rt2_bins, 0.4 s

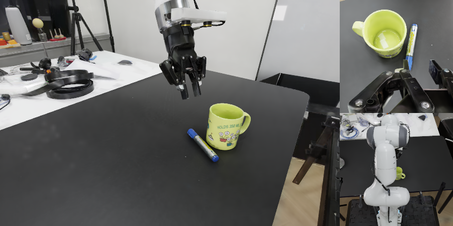R 482 -51 129, -47 17 -87, 28 96 4, 37. Camera 250 323 323, 54 -67 -50, -77 -64 2

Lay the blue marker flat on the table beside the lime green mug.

0 127 127 118 128 135 117 148
